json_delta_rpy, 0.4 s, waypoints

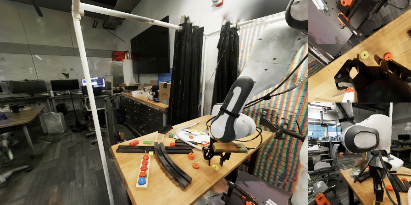R 309 -124 31, 0 0 -100, 72 69 0, 59. Camera 128 480 524, 72 -65 -24, -68 -73 -3

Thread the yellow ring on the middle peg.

{"arm": {"position": {"x": -3.8, "y": -4.2, "z": -16.3}, "rotation": {"roll": -0.1, "pitch": -0.2, "yaw": 0.4}}}
